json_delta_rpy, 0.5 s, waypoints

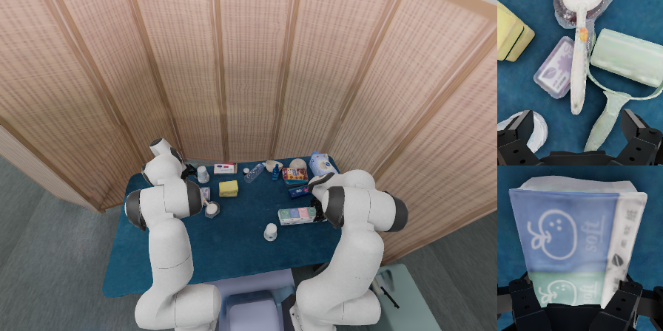R 463 -354 25, -3 31 -95, -100 -10 0, 65. L 622 351 116, -7 -32 -94, -67 71 -19, 85. Camera -81 59 1148, 63 -4 -78, -3 -100 3

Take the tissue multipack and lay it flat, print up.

{"right": {"position": {"x": -0.7, "y": 0.8, "z": -2.0}, "rotation": {"roll": 0.3, "pitch": 0.1, "yaw": 0.3}, "grip": 0.30}, "left": {"position": {"x": 3.5, "y": 0.6, "z": -3.0}, "rotation": {"roll": -0.2, "pitch": -0.7, "yaw": -0.2}}}
